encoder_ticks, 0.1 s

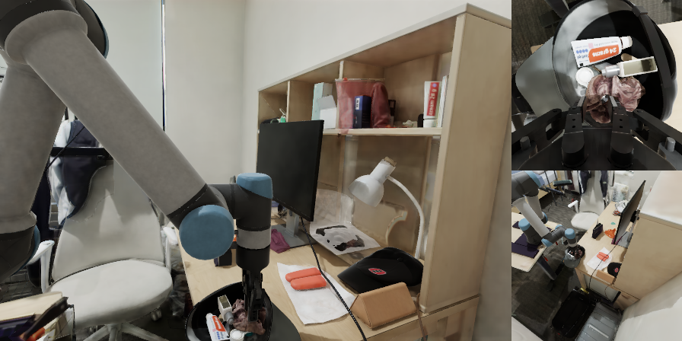R joints -201 -69 121 -142 -90 -182, 506 -54 68, 0 0 -100, 34 94 0, 31. Camera 223 -483 451, 55 83 -14, 84 -55 3
-243,1260,3429,434,1024,-17,31

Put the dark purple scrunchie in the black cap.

-253,1222,3423,475,1024,-27,35
